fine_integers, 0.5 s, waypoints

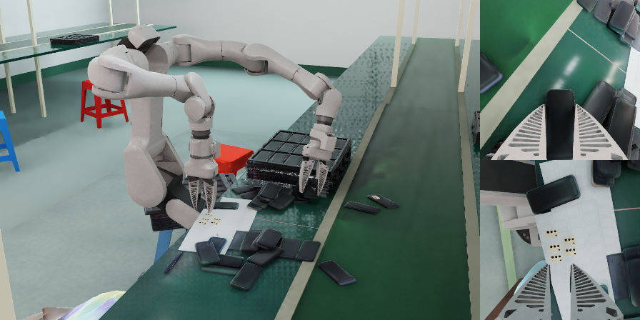R 314 -240 66, 0 0 -100, 100 -9 0, 37. L 593 69 41, -8 -39 -92, -83 -48 28, 51. Camera 953 -1671 799, -32 88 -34, 94 34 0
31388,-23968,6635,23158,21180,42,3741,59343,6942,4148,24044,-13156,1635,5079

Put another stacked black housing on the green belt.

31412,-23972,6645,23146,21184,53,3747,61540,6032,5537,24834,-12165,2810,4631
